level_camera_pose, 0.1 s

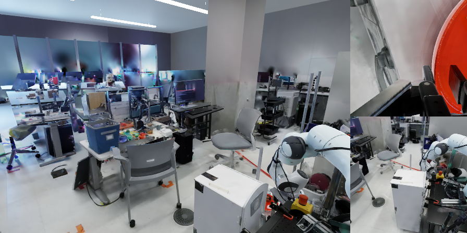R 691 942 1089, -16 94 32, -43 -35 83, 22. Camera 626, 0 27 96, 100 0 0
R673735522484594532457465583022

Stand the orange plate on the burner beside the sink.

R672720522485595527451469582022
